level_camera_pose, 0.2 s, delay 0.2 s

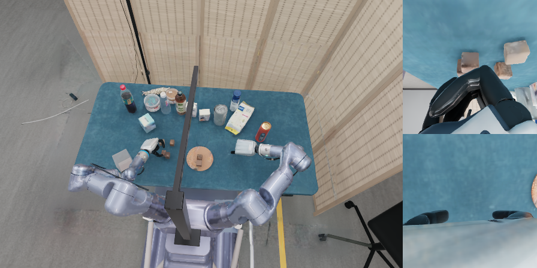R 235 1188 518, 0 100 0, -99 0 15, 61, tips -13 89 124, -24 139 140, -27 79 87, -39 82 70, -56 79 65. L -202 1242 554, 68 73 -7, 9 0 100, 41, tips 9 95 116, 28 131 139, 30 80 88, 41 82 68, 57 79 64. Camera 1295, 1 88 47, 100 -2 0
R559797380500600500401500515061t500500500i500500500m500500500r500500500l500500500 L450810389568573493509500600041t500500500i500500500m500500500r500500500l500500500

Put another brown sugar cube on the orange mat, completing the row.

R559797380500600500401500515067 L449817389568573494509500600048t500500499
